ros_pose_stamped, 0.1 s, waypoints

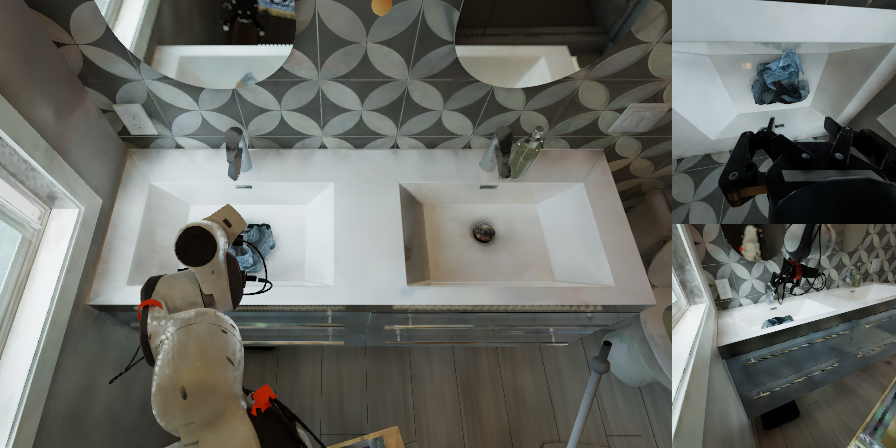R 608 40 129, 48 3 -87, 22 96 15, 83. Camera 86 -133 1098, 44 -11 -89, -25 -97 0
pose: {position: {x: 0.6079, y: 0.0401, z: 0.1292}, orientation: {x: 0.125, y: 0.960, z: 0.048, w: 0.246}}
gripper: {position: 0.0828}

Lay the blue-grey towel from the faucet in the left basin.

finished: true
